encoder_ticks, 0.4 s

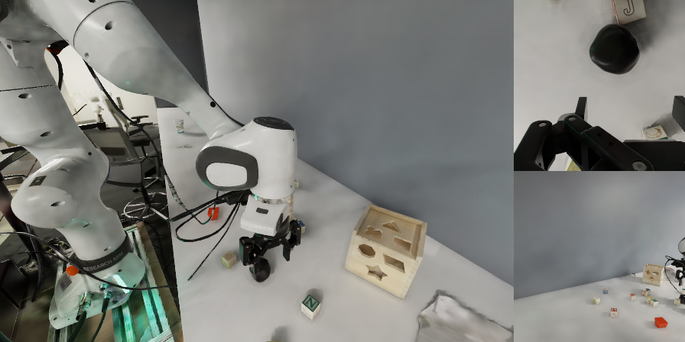R joints -17 -4 -27 -146 -4 143 62, 320 -311 85, -2 0 -100, 98 -21 -2, 81. Camera 99 -579 513, 52 73 -45, 80 -59 -4
1855,2003,1738,384,2003,3674,2749,81

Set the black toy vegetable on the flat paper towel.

1858,1944,1759,337,1979,3676,2795,82
